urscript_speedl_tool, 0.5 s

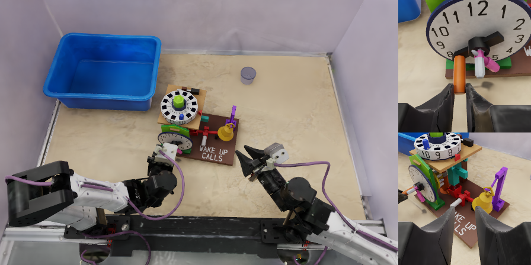R 139 752 346, -54 -6 84, 84 1 54, 24. L -101 884 381, 13 29 95, 98 14 -17, 14. Camera 963, 1 88 47, 100 -2 0

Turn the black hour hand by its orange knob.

speedl(in_tool([0.000, 0.000, 0.000, 0.00, 0.00, 0.00]), a=5) # right
rq_move(186) # right
speedl(in_tool([0.000, -0.002, -0.001, 0.00, 0.00, 0.01]), a=5) # left
rq_move(255) # left
